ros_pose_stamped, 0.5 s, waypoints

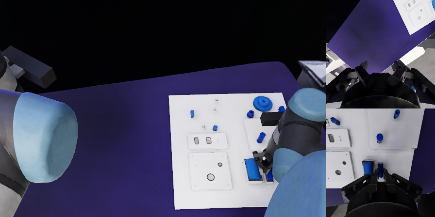R 302 -296 42, -1 -1 -100, -17 -99 1, 13. L 331 251 317, 2 2 -100, -68 -73 -2, 85. Camera 7 61 803, 58 -11 -81, -19 -98 0
right_pose: {position: {x: 0.3021, y: -0.2960, z: 0.0420}, orientation: {x: 0.997, y: -0.083, z: -0.004, w: 0.003}}
right_gripper: {position: 0.0131}
left_pose: {position: {x: 0.3306, y: 0.2515, z: 0.3169}, orientation: {x: -0.931, y: 0.365, z: -0.004, w: 0.011}}
left_gripper: {position: 0.0850}

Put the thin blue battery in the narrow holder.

right_pose: {position: {x: 0.3003, y: -0.2944, z: 0.0405}, orientation: {x: 0.996, y: -0.083, z: -0.011, w: 0.000}}
right_gripper: {position: 0.0031}
left_pose: {position: {x: 0.3307, y: 0.2515, z: 0.3170}, orientation: {x: -0.931, y: 0.365, z: -0.004, w: 0.011}}
